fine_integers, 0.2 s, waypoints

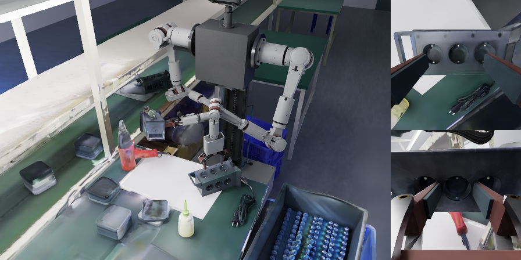R 269 -236 183, 70 -71 -4, -68 -65 -33, 46. L 393 127 137, -15 -6 -99, -76 65 8, 77. Camera 1499 621 1166, -73 -39 -56, -47 88 0
26947,-23551,18277,17464,-11082,19305,4600,39270,12702,13700,12570,-27005,-137,7725

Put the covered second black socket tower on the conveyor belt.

25346,-26366,17815,17220,-10986,19220,3096,39268,12693,13695,12652,-26906,21,7820
